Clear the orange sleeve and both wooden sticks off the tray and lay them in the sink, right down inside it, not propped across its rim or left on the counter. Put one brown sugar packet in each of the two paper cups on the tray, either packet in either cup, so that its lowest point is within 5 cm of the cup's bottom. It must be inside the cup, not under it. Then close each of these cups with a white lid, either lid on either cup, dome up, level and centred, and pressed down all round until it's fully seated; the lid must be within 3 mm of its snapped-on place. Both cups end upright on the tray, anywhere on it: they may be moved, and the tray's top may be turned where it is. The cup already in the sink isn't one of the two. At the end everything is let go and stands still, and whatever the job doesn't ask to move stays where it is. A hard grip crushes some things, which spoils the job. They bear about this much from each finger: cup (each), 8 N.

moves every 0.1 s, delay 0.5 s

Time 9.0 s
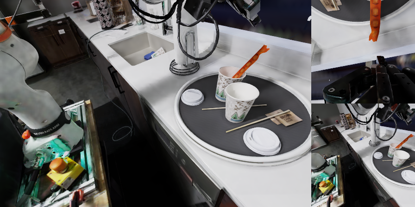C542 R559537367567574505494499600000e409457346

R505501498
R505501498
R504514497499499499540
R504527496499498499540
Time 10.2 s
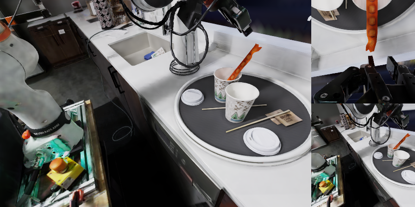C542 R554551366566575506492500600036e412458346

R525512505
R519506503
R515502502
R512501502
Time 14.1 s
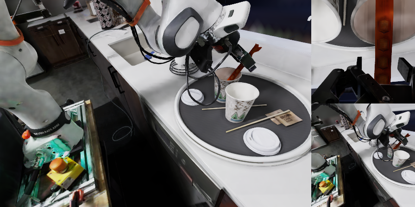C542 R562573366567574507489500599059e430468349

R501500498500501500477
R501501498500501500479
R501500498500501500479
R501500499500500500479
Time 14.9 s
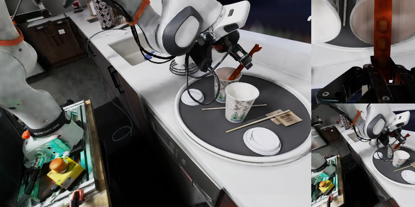C542 R562573366567574507489501599020e430467349

R501489500
R501477500
R501454500
R501434500
R500421500
R499416499
R494429501499500500490
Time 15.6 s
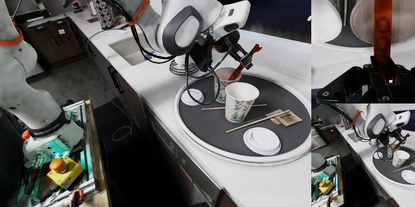C542 R562572366566575507490500599020e428466348

R491444504
R482466511500501503490
R475482516501503504490
R460496526503505506490
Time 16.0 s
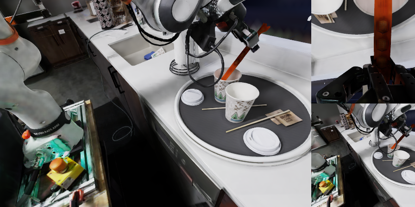C542 R563551367566574507490499600020e420461345

R447503535504508508490
R434507541504510509490
R427507543504511509490
R424506542503511509490
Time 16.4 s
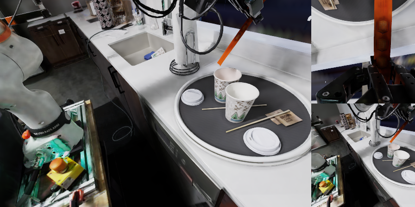C542 R559536369565576506491500600020e409457346

R424505540503511509490
R426505539503512509490
R429506539504512508490
R432509542505512509490
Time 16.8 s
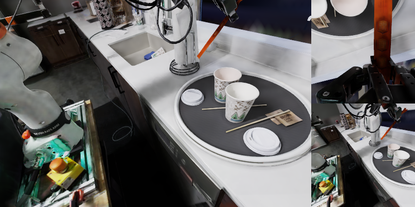C542 R543538382557582505499494600020e399455348

R434512545506512509490
R438516548506513509490
R441519550506513509490
R446524552506513509490
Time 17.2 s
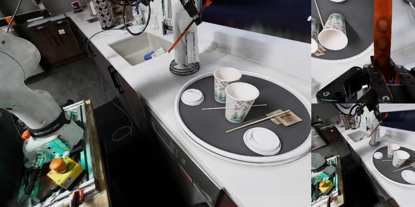C542 R520541396547588502509493599020e386453349

R449527554506513509490
R455532556506513510490
R460537559507512510490
R466542563507512511490
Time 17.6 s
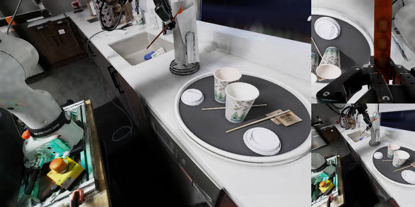C542 R500546410537593501521490597020e379453350

R471546566507512511490
R475545572508512512490
R479543577508512511490
R483540582508512511490
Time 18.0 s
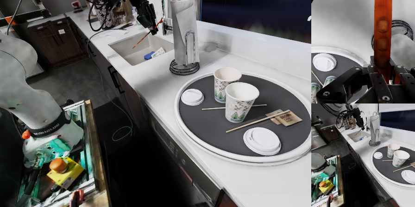C542 R483555425528596501533490594020e379454353

R485539585508512511490
R486537589509512511490
R487535591509512512490
R487532593508513512490
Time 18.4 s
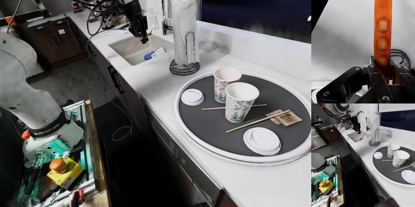C542 R469569441517599501544491589020e390455357

R489531593507513512490
R491529593506513511490
R493528593506513511490
R494529592505513511490
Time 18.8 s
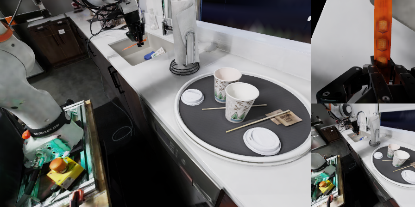C542 R460579461506600506554492584020e407460364

R495530592505513511490
R496539586504512510490
R497548580504512509490
R500563566503511508490
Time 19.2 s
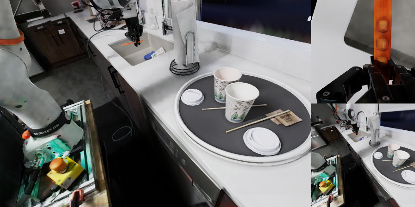C542 R452585486495599512563494577020e421470376

R502573554502509506490
R507586539502508504490
R510594529502507502490
R512598521502506500490
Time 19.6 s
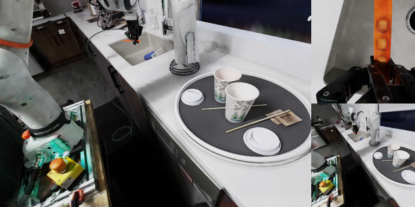C542 R446592508486598517570497571020e427485389

R512599516502505499490
R511587514503503498490
R511576513503502498490
R511559513503501497490
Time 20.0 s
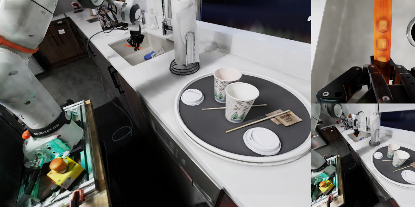C542 R444612518481597518573502568020e430502400

R512545512503501497490
R511535511503501497490
R510530509502501497490
R510524508502502497490
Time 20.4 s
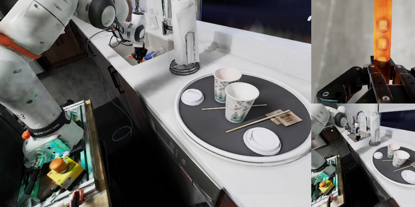C542 R444637519479596518575504566020e431517406

R509519506502502497490
R508516505502501497515
R508514504502501497515
R508513503502501497515
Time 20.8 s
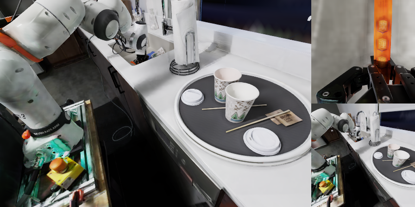C542 R444646521479596518575504566020e430526409

R507514503501501497509
R505513502501501497500
R503510502
R501505502
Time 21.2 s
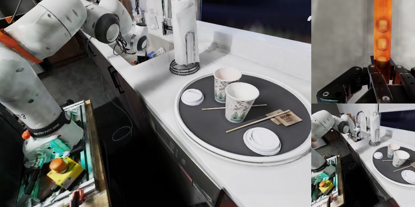C542 R445648522479596519575503566026e430529409

hold
R501497500
R501497500
R500498499
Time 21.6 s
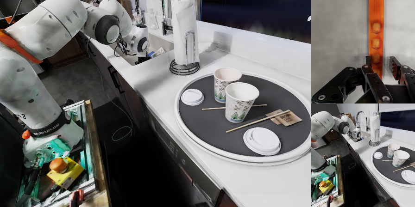C542 R446651522482596520575501566036e429530410

R499499498
R499499497
R499499497
R499499497
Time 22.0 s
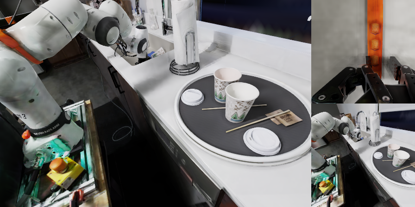C542 R447651523483596521576500565035e428532410

R499499497
R499499497
R499499497
R499499497
R499499497
R499499497
R499499498
R499499498
R499498498
R500498499
R500498499
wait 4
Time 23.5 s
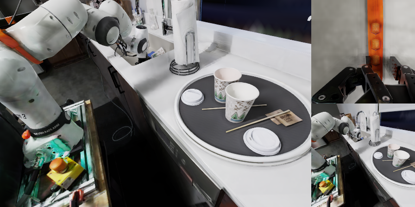C542 R446651522482596520576500565035e429531410

hold
hold
R500489501
R499477500
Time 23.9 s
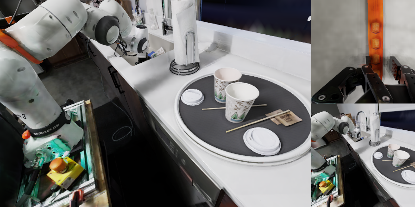C542 R446651522482596520576500565035e429529410

R498454499
R497434498
R495417495
R493407493
R493406486
R494409479499498500500
R498421466498496499483
R501432456498495499483
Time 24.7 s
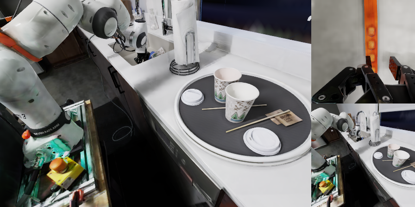C542 R447636524483596521576499565035e428520408

R506447441498492498485
R509457430499490497495
R512469420499488496500
R513476414499487495500
